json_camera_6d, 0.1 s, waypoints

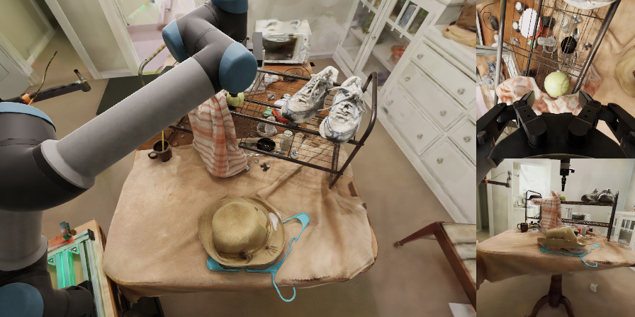R -11 -245 713, 2 30 95, -2 95 -30, 78. Camera 849, -1 -59 -81
{"arm": {"position": [-0.011, -0.245, 0.713], "rotation": [1.000, 0.013, -0.026, -0.020, 0.954, -0.299], "gripper": 0.078}}

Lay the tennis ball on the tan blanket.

{"arm": {"position": [-0.008, -0.247, 0.727], "rotation": [0.988, -0.131, 0.084, 0.152, 0.929, -0.336], "gripper": 0.078}}
